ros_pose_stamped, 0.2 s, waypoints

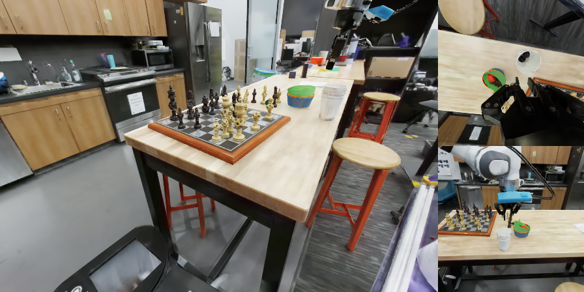R 427 -366 189, 11 5 -99, -37 93 0, 30. Camera 156 423 273, 65 -58 -49, -68 -74 -2
pose: {position: {x: 0.4266, y: -0.3659, z: 0.1887}, orientation: {x: -0.188, y: 0.980, z: 0.013, w: 0.058}}
gripper: {position: 0.0305}

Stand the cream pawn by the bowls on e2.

pose: {position: {x: 0.4823, y: -0.3819, z: 0.1746}, orientation: {x: -0.201, y: 0.979, z: 0.011, w: 0.042}}
gripper: {position: 0.0308}
